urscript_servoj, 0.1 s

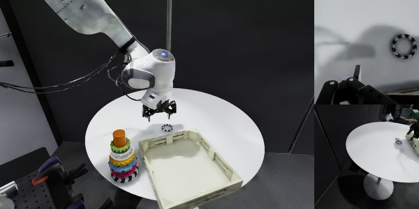R joints 4 29 -10 -117 46 148 81, 627 -28 96, 21 27 -94, 84 -55 3, 88. Camera 185 -484 536, 60 63 -49, 72 -69 0
servoj([0.0710, 0.5116, -0.1659, -2.0370, 0.7974, 2.5863, 1.4150])
rq_move(0)

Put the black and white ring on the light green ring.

servoj([0.0568, 0.6733, -0.1562, -1.8549, 0.7987, 2.5389, 1.4602])
